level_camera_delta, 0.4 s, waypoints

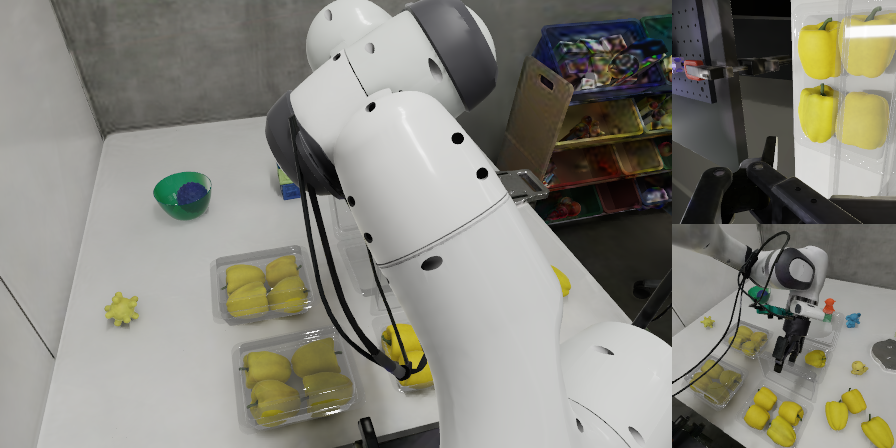R 184 653 646, 16 77 -62, -14 64 76, 87. Camera 860, 0 66 75, 100 0 0

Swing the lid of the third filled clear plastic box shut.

R514503422513499506501
